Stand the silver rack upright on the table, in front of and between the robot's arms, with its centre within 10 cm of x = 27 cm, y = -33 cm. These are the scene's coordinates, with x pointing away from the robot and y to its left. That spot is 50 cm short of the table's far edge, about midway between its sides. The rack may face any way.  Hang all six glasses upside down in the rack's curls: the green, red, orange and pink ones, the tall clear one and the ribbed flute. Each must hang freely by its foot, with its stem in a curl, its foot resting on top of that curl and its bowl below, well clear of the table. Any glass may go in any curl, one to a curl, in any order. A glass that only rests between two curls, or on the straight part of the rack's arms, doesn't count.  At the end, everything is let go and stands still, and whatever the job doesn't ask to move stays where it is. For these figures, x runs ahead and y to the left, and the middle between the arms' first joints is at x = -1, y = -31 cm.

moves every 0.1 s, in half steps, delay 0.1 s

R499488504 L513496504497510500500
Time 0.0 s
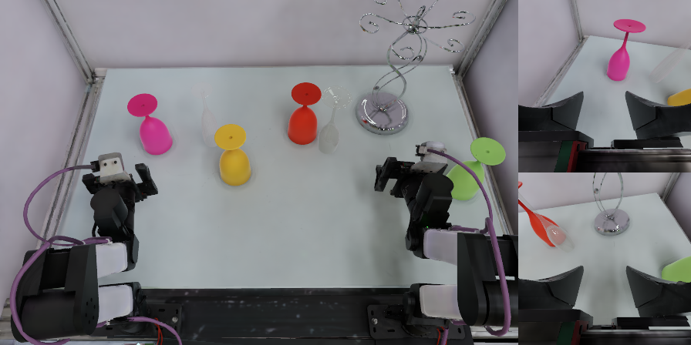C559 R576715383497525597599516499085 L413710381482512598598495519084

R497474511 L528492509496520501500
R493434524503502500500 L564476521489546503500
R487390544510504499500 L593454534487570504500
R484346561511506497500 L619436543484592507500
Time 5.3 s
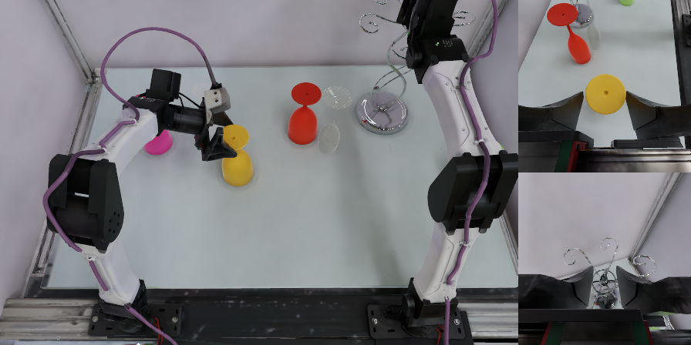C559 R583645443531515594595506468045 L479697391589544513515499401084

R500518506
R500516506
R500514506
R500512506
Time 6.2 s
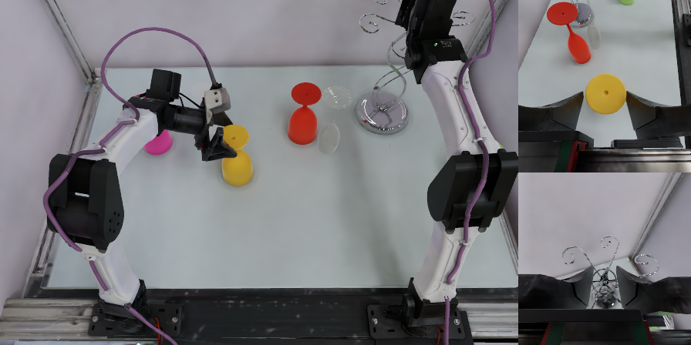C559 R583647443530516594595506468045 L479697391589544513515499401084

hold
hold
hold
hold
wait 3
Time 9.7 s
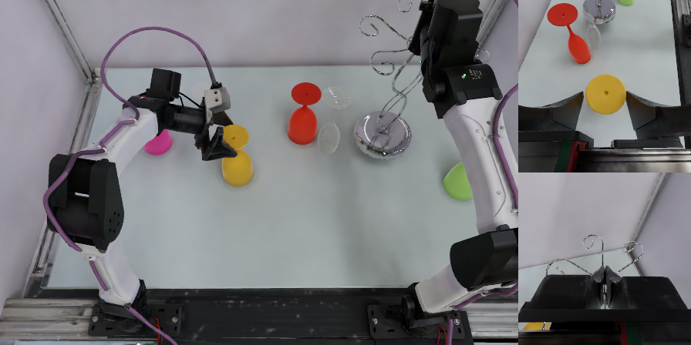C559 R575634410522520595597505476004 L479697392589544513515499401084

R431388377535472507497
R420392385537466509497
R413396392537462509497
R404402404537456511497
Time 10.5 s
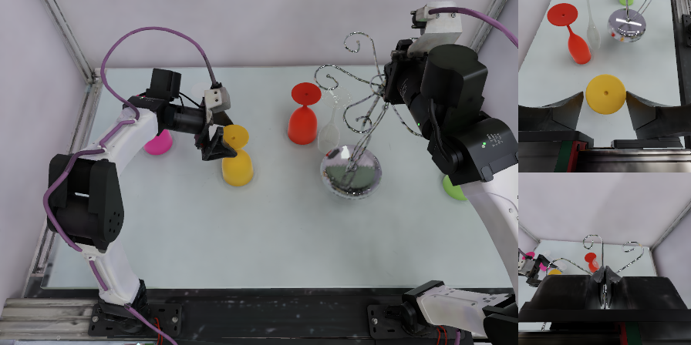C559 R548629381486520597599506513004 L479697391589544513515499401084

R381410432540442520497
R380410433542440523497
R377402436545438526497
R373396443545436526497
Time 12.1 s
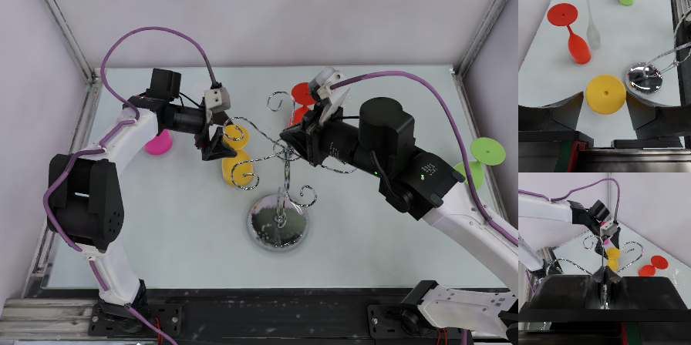C559 R504647360422519559561509578004 L479697391589544513514499401084

R501456501520498514497
R503480500513498507497
R503506500506498500497
R503506500
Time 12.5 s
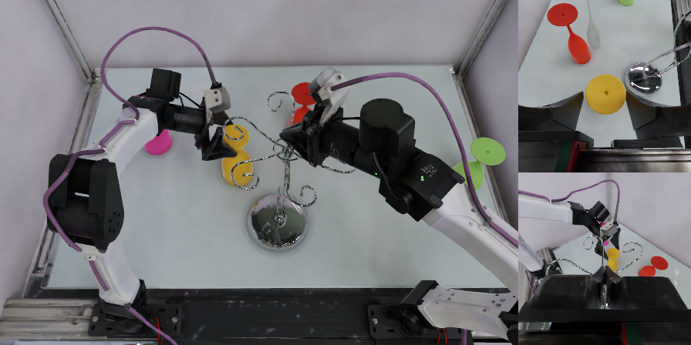C559 R504647360421518559561509579004 L479697391589544513514499401084

R503504500
R503504500
R503504500
R504504501
R504504501
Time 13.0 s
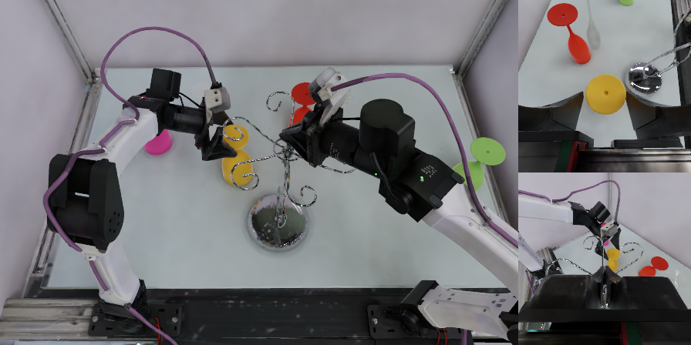C559 R503647360421517559561508579004 L479697391589544513514499401084

R504504501
R503504503
R503504503
R503504503
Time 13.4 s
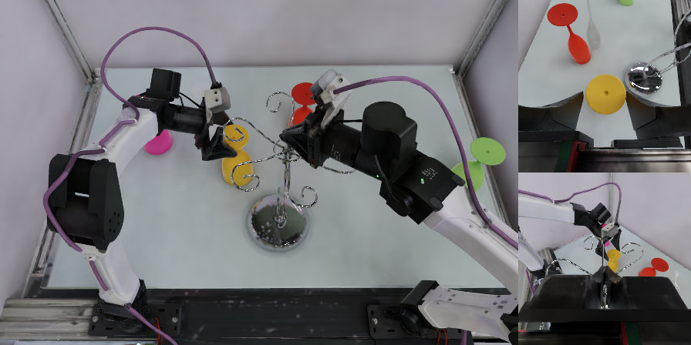C559 R503647359420516558560508580004 L479697391589544513514499401084

R503504503
R503504503
R503504503
R503502503
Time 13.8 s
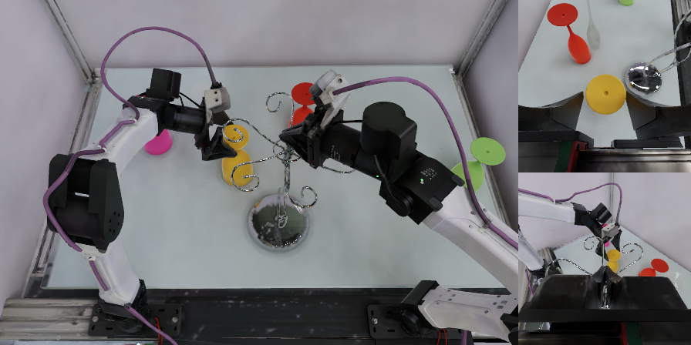C559 R503647359420516558559507580004 L479697391589544513514499401084

hold
hold
hold
hold
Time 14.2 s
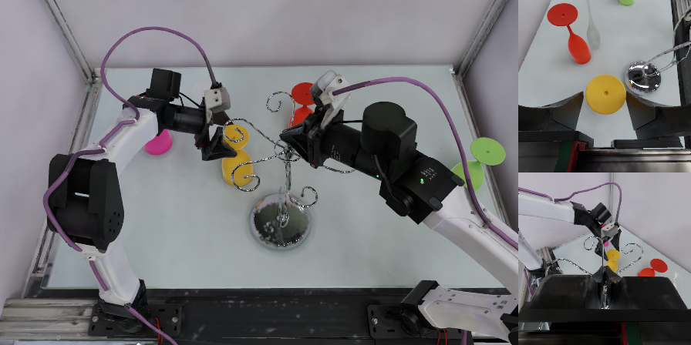C559 R504647359420516558560506580004 L479697391589544513514499401084

R501502501497502500540 L500500500500500500460
R500502500497502500540 L500500500500500500460
R500502500497502500540 L500502500500500500460
R499498499499500501540 L500500500500500500460
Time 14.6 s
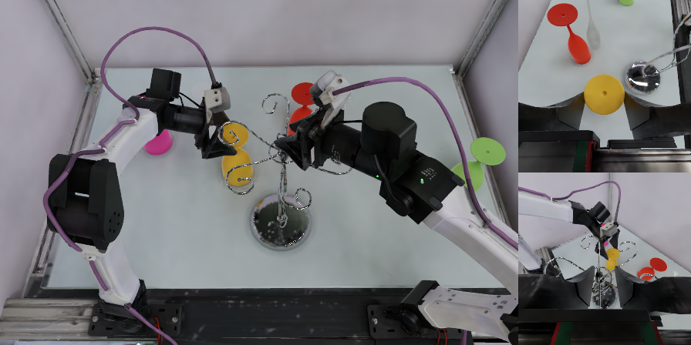C559 R504648360421517559561506579042 L479697391589543513514499401074

R496496496499498501540 L500500500500500500460
R496496496500498503528
R496496496500498503505
R496494496
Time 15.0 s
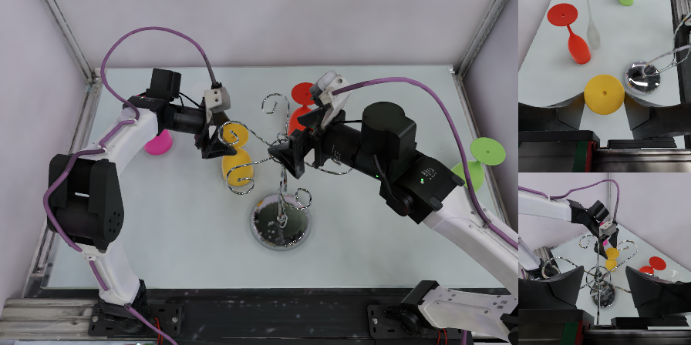C559 R504648360421517560561506579084 L479697391589543513514499401074

R496494496
R497496497
R497494497
R499494499
R497480497 L500488500
R499464496503498503500 L500472500
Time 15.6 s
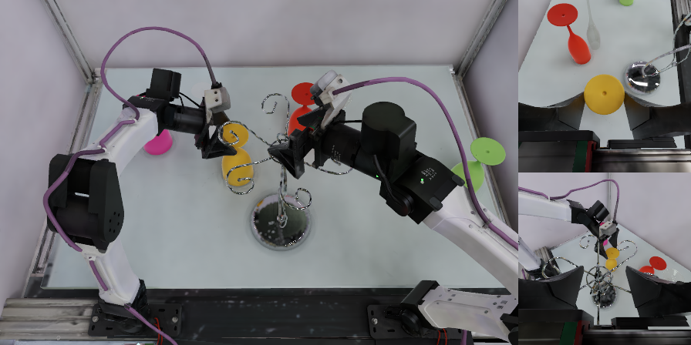C559 R504648360421517559561507579084 L479697391589543513514499401074

R513442501501502501500 L490436484500494500490
R527428510501506501500 L479406470500488500490
R548444545499516496500 L459376436500476500490
R563474578494526492500 L444346415503466500490
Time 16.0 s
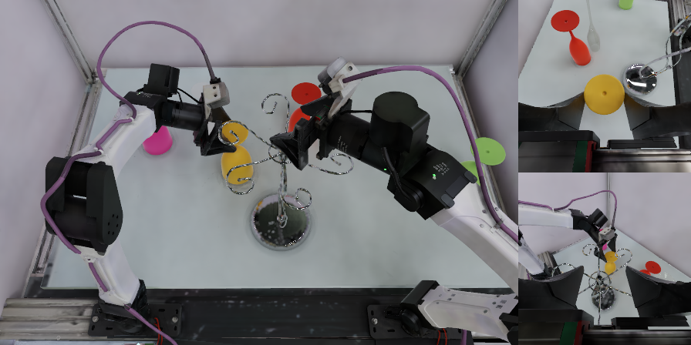C559 R507635361423511563563506577084 L479689389589543514516498401074

R572512615489536486500 L428340402506458500490
R575534635486538483500 L417362397499452501490
R577554640486540483500 L425402399490452504490
R580562640486540483500 L438428407484454504490
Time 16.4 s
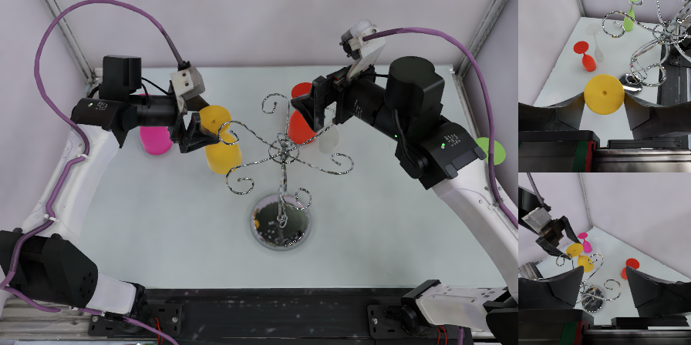C559 R518636378436517575576507564084 L471661376588537531530508405074

R580572632486538480500 L468436414486456506490
R580572629487538482500 L489426418490456504490
R576580605486534480500 L519434436496462504490
R573588585486532480500 L535450453497468503490
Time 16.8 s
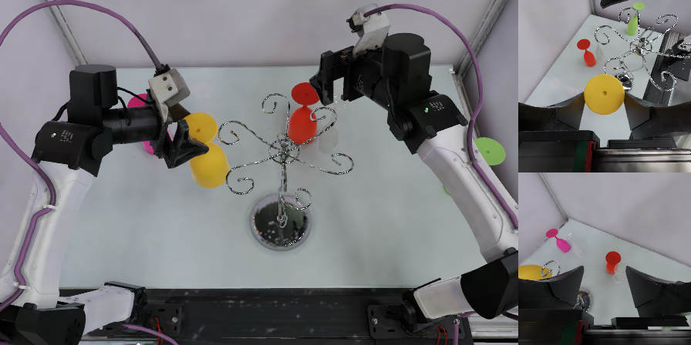C559 R530649398453530583588508547084 L469649361582539542544505410074

R559596551489526480500 L525480486494470503490
R549610527490522482500 L513496513494472503490
R537614509490516484500 L494498525499474501490
R530604501492512486500 L489494528504478501490
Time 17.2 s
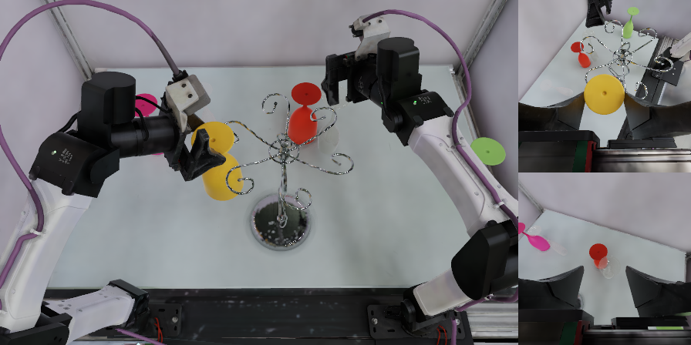C559 R537665405467540585594505535084 L476646354579542544548503412074

R523560503499508490500 L489490523506482500490
R520530506504506493500 L490488521508486500490
R514508506507504496500 L493486518508488500490
R513500507507504496500 L493486518508490500490
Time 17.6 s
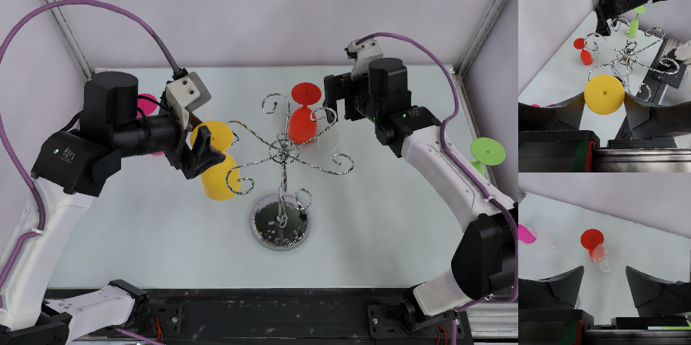C559 R539677405471546584595503531084 L475647355577543547552502415074

R513496504506502494500 L493486516507492499490
R511496503506502494500 L496486513507494499490
R510498501504502496500 L499486507506496497490
R510498501504502496500 L500490503
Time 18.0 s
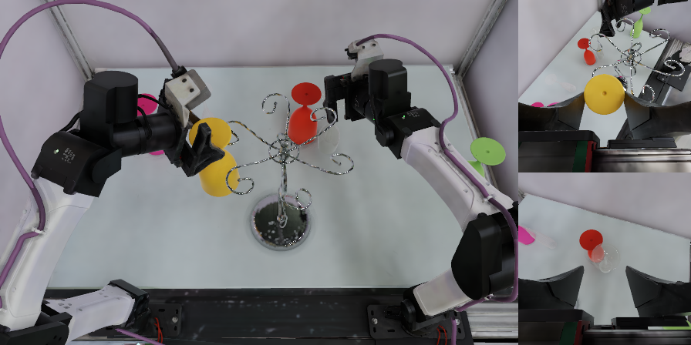C559 R540677405472545585595503530084 L474646357575542551555504417074

R508498500 L500492500
R508496500 L499494499
R506494500 L500496497
R501494499 L500498497
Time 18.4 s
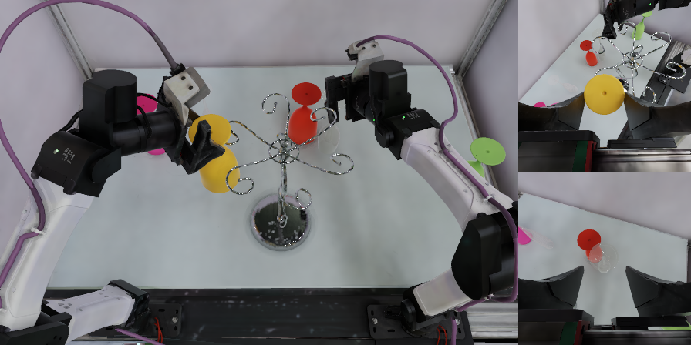C559 R541677405473545585596501530084 L475645358575541552556504417074

R500496497 L501500496
L501502496
L501502496
hold
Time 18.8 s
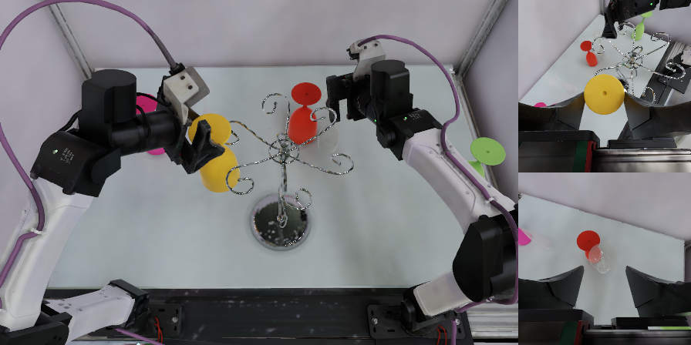C559 R541676405473544586596501529084 L474645358575541552556505417074

hold
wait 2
L500504500
hold
R487490501500500500486 L506504494500498500490
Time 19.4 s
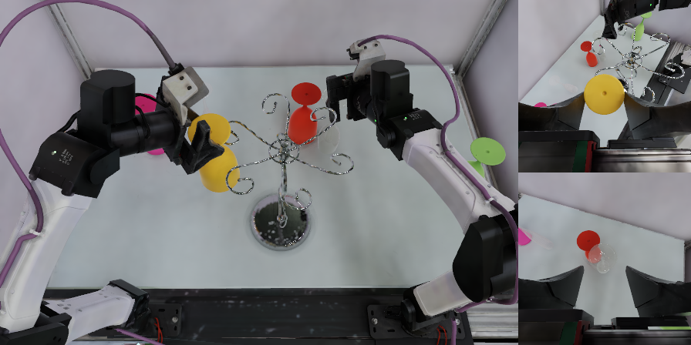C559 R541676405473544586596501529084 L474645358575541553556505417074

R477478506500500500486 L511502489
R453462518500500500489 L520500486500494500490
R428446530 L523502489500490500490
R431478547 L531506500499488501490
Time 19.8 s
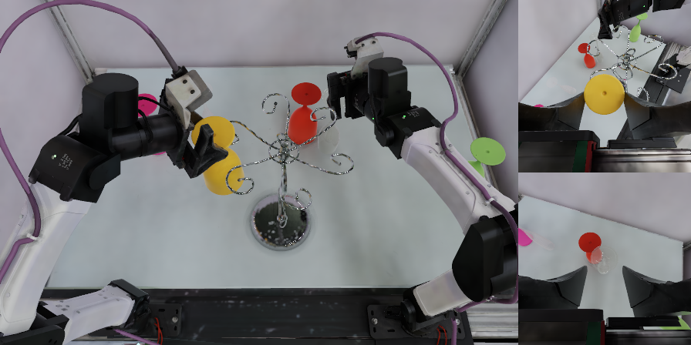C559 R538673406473542586595499530070 L477643355576540551554505416074

R448526552492502500500 L538508513497488503490
R474568551487506499500 L541510521499490504490
R480570557490506501500 L544512530500492503490
R484540552497506503500 L540504537501492501490
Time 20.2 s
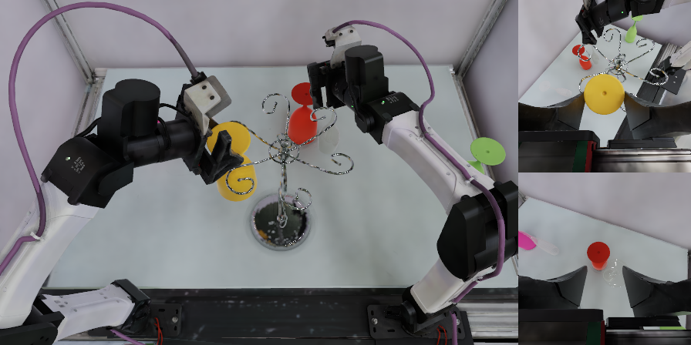C559 R530677413473547584595498531070 L485645353576542550553504415074

R484512549504504507500 L535492538504494499490
R487492538507504507500 L530488541504494499490
R490484530507504507500 L525488542504496499490
R491486523504502507500 L514490542504498499490
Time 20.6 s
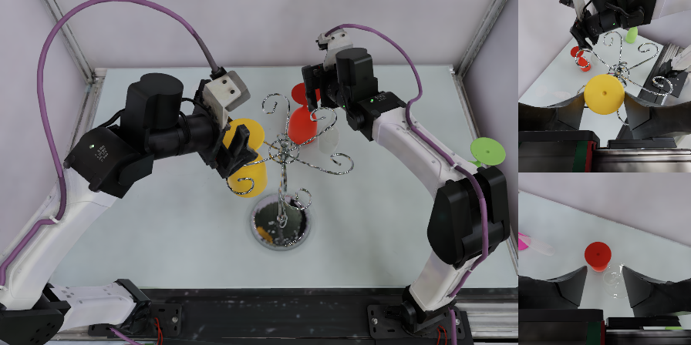C559 R529681416473546584595498531070 L489646356576542550553504416074

R493488521503502506500 L504490544506500500490
R491488520503502506500 L493492544
R491490520 L484490541
R493496516 L482492535506504500490
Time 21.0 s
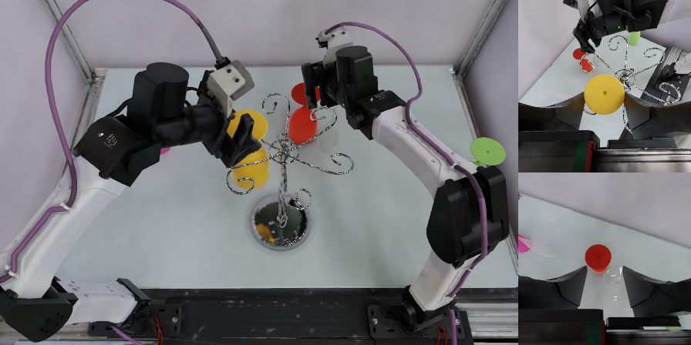C559 R528679417473545585595499531070 L490646361575542551555503416074

R497500508 L480494531504506501490
L479496527503506503490
L479500524
L475506511
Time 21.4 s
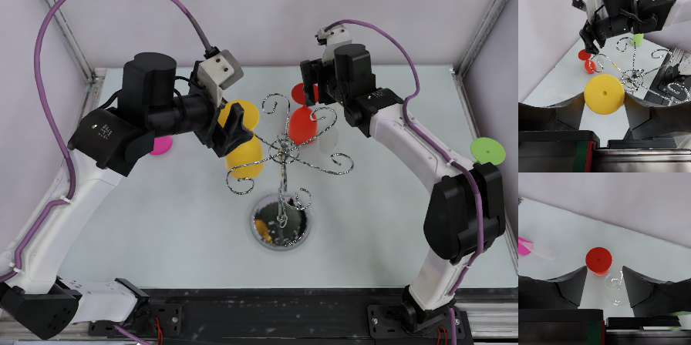C559 R528679419473545585595500530070 L487644366576540551555504416074

L469510503499504504490
L467512496497502506490
L467512490497502506490
L469512480497502506490
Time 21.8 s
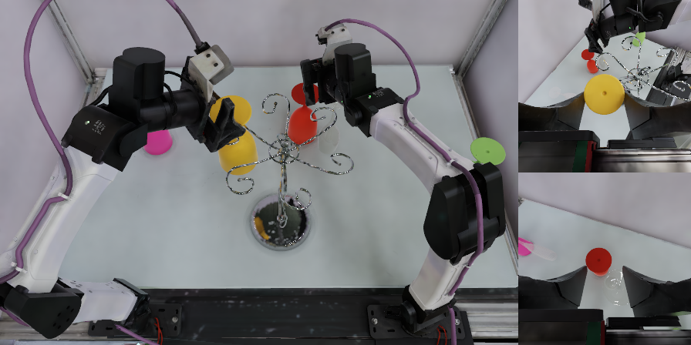C559 R528679419473544585595501530070 L483644367576540552555504417074

L470512476
L476516473497500506490
L482522473494500506490
L490530476494498506490
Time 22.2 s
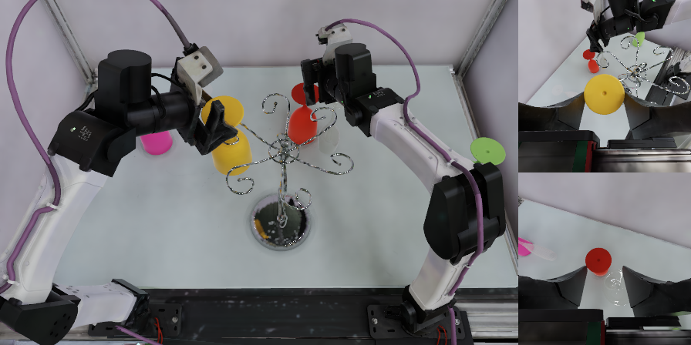C559 R528679419473544585595501530070 L480642364576538553555505417074

L496534479494496506490
L504540484497496506490
L510536496501494504490
L510536504504494504490
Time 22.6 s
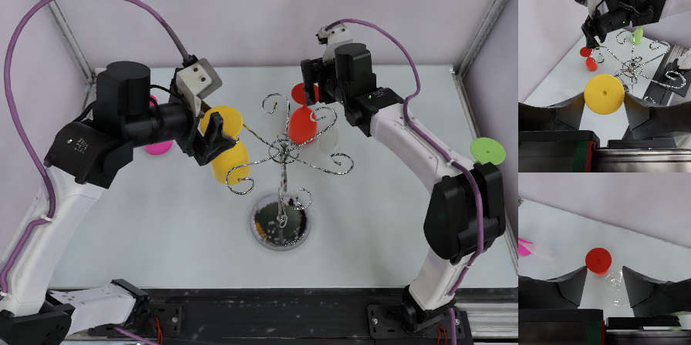C559 R528679419473544585595501530070 L480644361576539552554505416074

L507536513507494504490
L501538513504496504490
L496536513503496503490
L494528511
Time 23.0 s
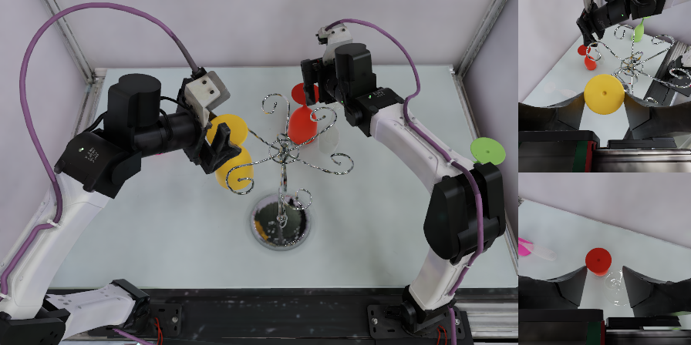C559 R528679419473544585595501530070 L482650360576540552554507416074

L497522508
L497516508
L497514508
L497514508
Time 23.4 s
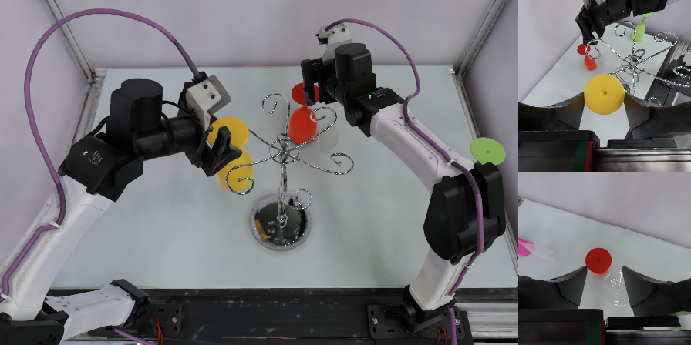C559 R528679419473544585595501530070 L482651361576539552554507416074

L497514506
L497514506
L497514506
L496514504
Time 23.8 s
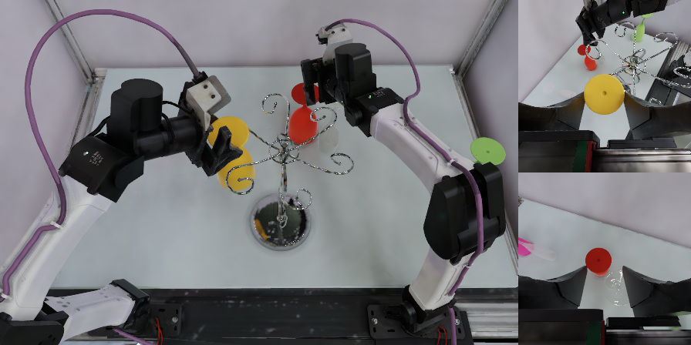C559 R528679419473544585595501530070 L482651361576539552554507416074

L496508504
L497502503
hold
hold
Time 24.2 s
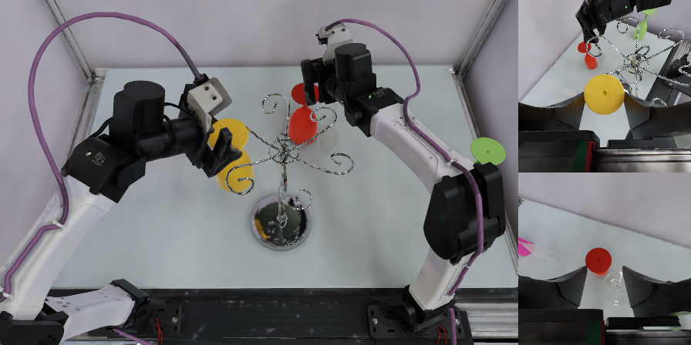C559 R528679419473544585595501530070 L481653361575540553555507417074

hold
hold
R507500496500500500514 L500498500500500500514
R514500492500500500514 L500498500500500500512
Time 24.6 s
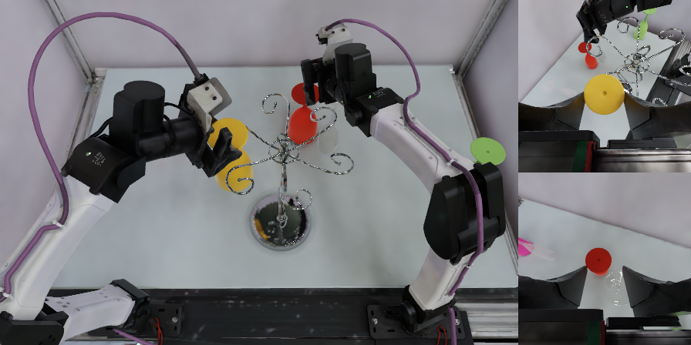C559 R528679419473544585595501530072 L481653361575540553555508417074

R525500486500500500511 L500498500500500500511
R534500480
R538500473 L500488497
R537494469 L500476494
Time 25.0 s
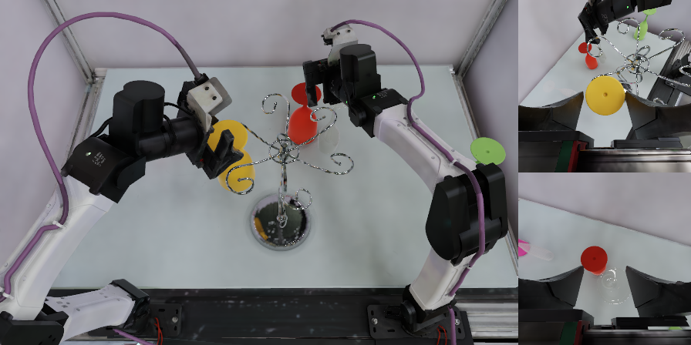C559 R532680419475545586596501528084 L481653361575540553555508417084

R530498470 L494454506499494499500
R526508472 L487438518499490496500
R513522479 L469450559497474494500
R504534484 L452470596493462493500
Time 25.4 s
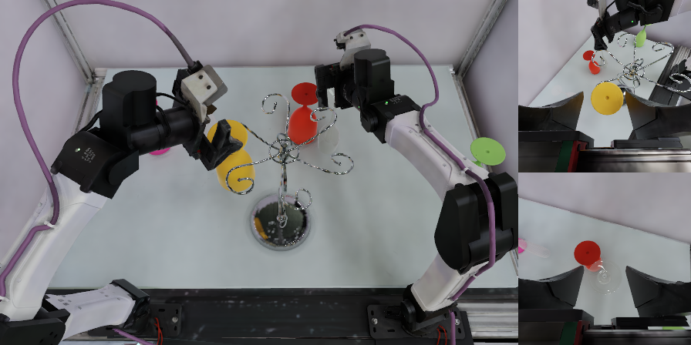C559 R538682416475545586596501527084 L481641363575533557557511419084

R499528490 L435506627490450493500
R497520492 L432524641490446493500
R497508492 L439552637489448494500
R497506492 L445570631489450497500
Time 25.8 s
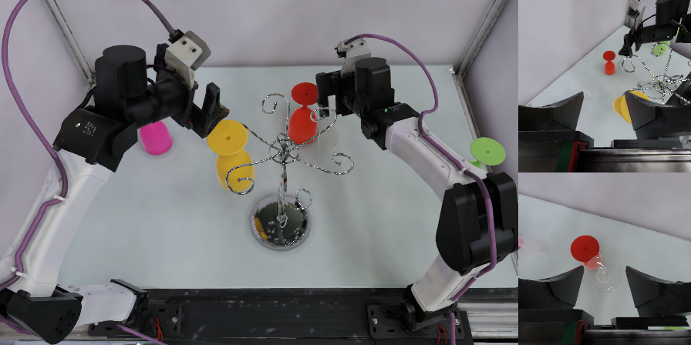C559 R538685415475545586596501528084 L472643380562535571573508432084

R499506490 L447600626486452497500
R499506490 L449626622482452499500
R499506490 L452632613482452496500
R500506489 L456624603486452494500
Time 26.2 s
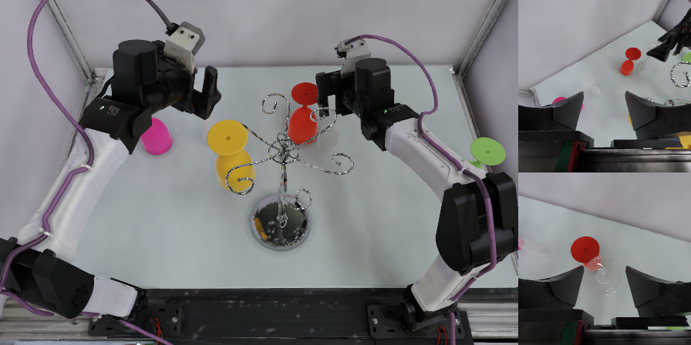C559 R538685415474544586596501528084 L464660399543541580587505451084

R500504489 L462600586493458493500
R500498492 L466582573496462493500
R499492496 L472556557499470493500
R500492497 L476540544499478493500
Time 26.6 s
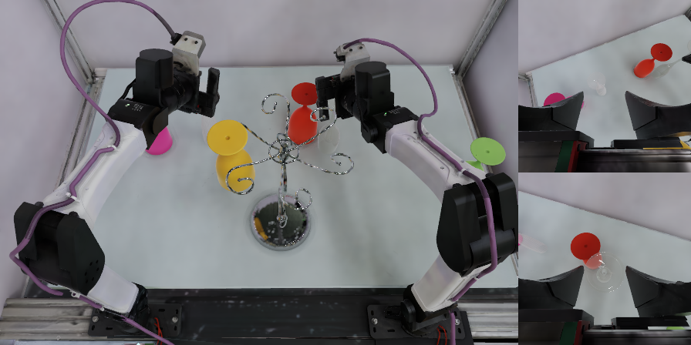C559 R537686414473544585595501530084 L461673410530544585594503465084

L480530528499484493500
L483524517497488494500
R500504500 L487526510496490496500
L490528507494492497500
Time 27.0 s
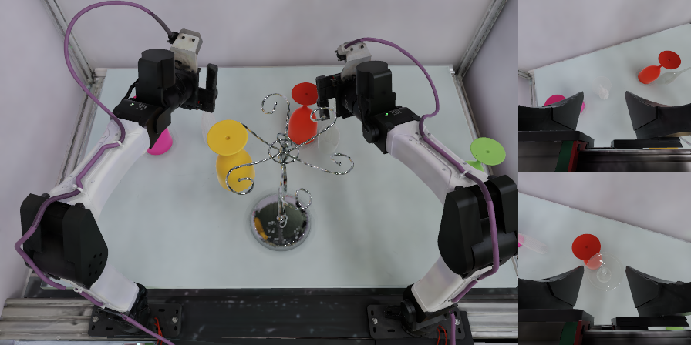C559 R538685414473544586595501530084 L460673413527541587595503469084

L489530506493494499500
L490530504492494497500
L490526504493494499500
L494520503493496499500
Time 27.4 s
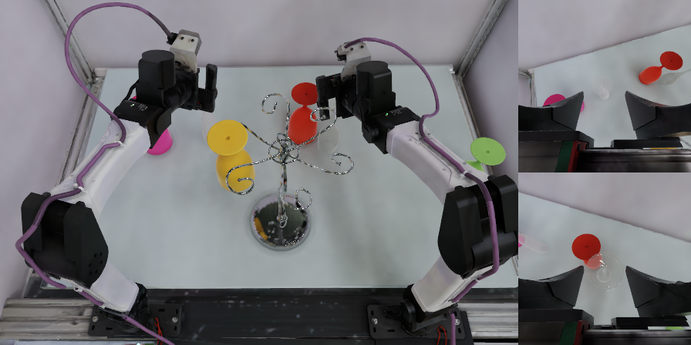C559 R538685414473544586595501530084 L459675413526542587596501471084

L497510500
hold
hold
hold
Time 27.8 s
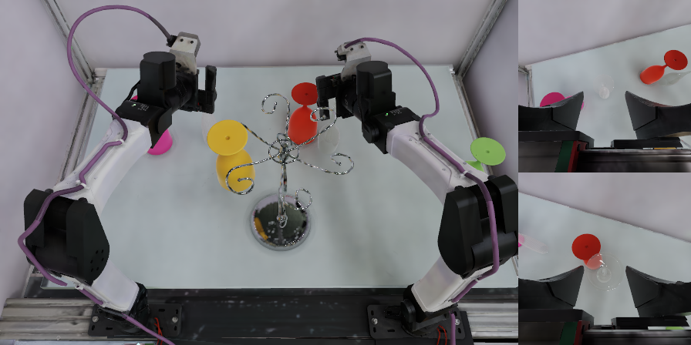C559 R538685414473544586595501530084 L458677414525544586596500472084

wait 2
R499502501500500500460 L501512507500500500486
R499502501500500500460 L501526516500500500486
R499502501500500500460 L506540531500500500489
R499502501500500500460 L510550544
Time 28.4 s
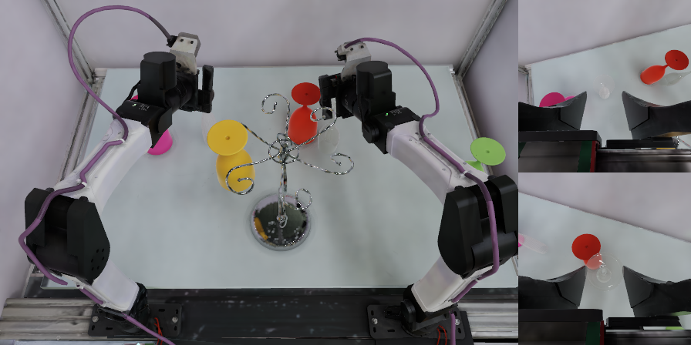C559 R538685414473544586595500530071 L458679415525544586596500472070

R500488500500500500460 L513542544
R501474499500500500460 L513524538
R506444477500498500490 L510498527507502499500
R509414458499496501490 L507482518510502499500
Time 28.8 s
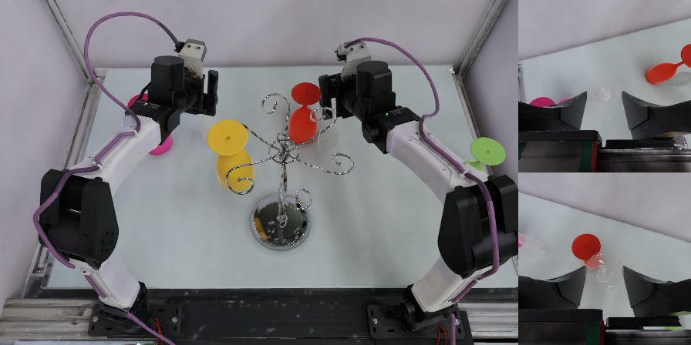C559 R538685414473544586595500530071 L459688419524548584596500473070

R519386417500492503490 L506474514510502499500
R526360387504488504490 L506474514511502497500
R529356367506484506490 L504474513510502499500
R529368359504482504490 L504474513510502499500
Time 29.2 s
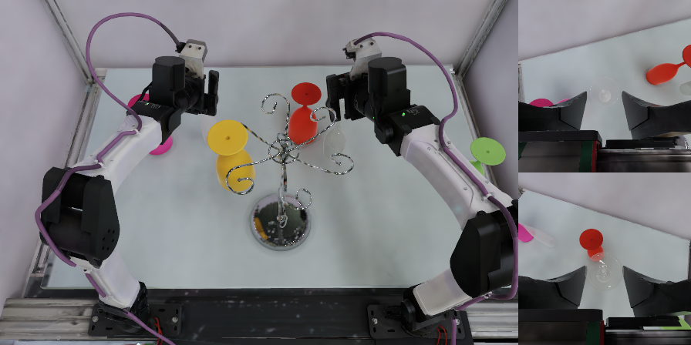C559 R541671400469544584594502533071 L460688420524547585596500473070

R520396356499480504490 L504478510507502499500
R513414354494480503490 L506482508507502499500
R499424349492478503490 L504484507
R490426343492476503490 L503490506
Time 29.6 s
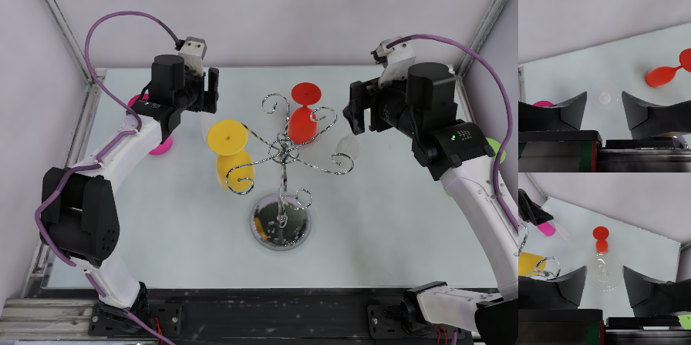C559 R545656379462542582591504540071 L460686421524544586596500473070

R481432339492472503490 L501494501
R471442332490468504490
R469460330489464503490
R471472329487460504490
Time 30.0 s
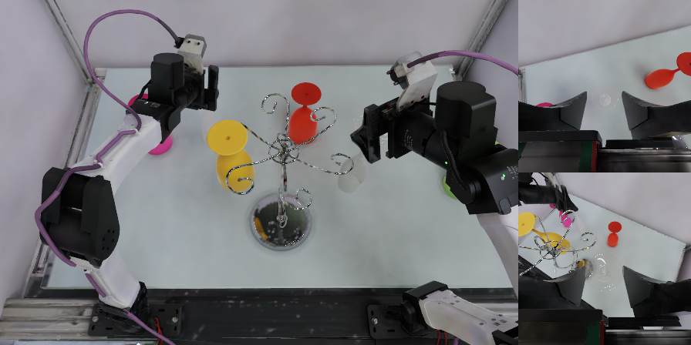C559 R542646359451541577586505552071 L460685421524543587596500473070

R454482337484452504490
R438486344484446504490
R422488374484446504490
R422490402486454503490
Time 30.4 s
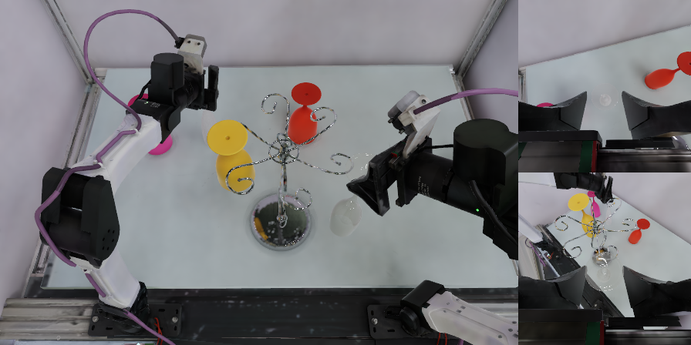C559 R533642333430542558566508574071 L460685421524543587596501472070

R432494455489472503490
R435490491492482503490
R450488515494492503490
R460478525499496507490
